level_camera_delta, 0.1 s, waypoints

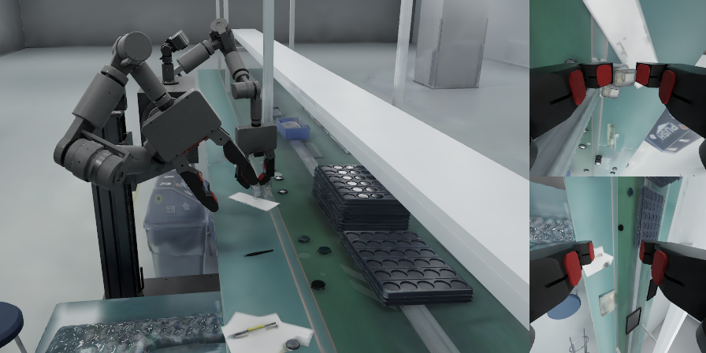R -87 508 1274, 54 83 11, 82 -55 12, 106. L -38 822 2138, -1 99 10, -97 2 -26, 14. Camera 879, 0 34 94, 100 0 0

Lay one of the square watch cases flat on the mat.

R500500500 L500498500500500500491
